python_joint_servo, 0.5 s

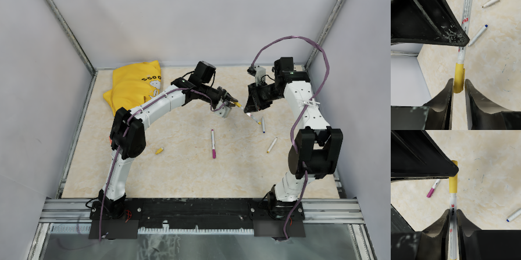R joints 0 94 84 -58 -39 -22, 343 -209 185, 29 64 -71, 57 -71 -41, 9. L joints -42 127 115 -31 48 89, 374 -161 182, -13 -88 -46, -54 45 -71, 13. Camera -186 -51 941, 50 5 -86, 1 -100 -5
right.servo_j([0.005, 1.632, 1.467, -1.013, -0.680, -0.391])
right.gripper.move(0.009)
left.servo_j([-0.725, 2.224, 2.011, -0.546, 0.831, 1.545])
left.gripper.move(0.013)

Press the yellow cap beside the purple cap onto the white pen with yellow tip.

right.servo_j([0.006, 1.635, 1.472, -1.024, -0.674, -0.390])
right.gripper.move(0.000)
left.servo_j([-0.712, 2.233, 2.018, -0.549, 0.857, 1.533])
left.gripper.move(0.000)
